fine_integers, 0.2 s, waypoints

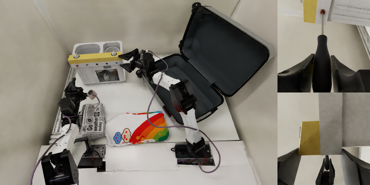R 498 111 251, 57 82 -4, -4 -2 -100, 70. L 323 385 232, 100 4 -1, 0 -19 -98, 27. Camera -174 -17 949, 53 2 -85, 1 -100 -2
49820,11072,25090,-15460,5001,-4504,6999,32341,38549,23237,-13732,10833,-13113,2668

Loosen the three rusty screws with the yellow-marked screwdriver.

50072,10761,25212,-15409,4950,-4641,2920,32437,38452,23251,-14207,10495,-13542,0
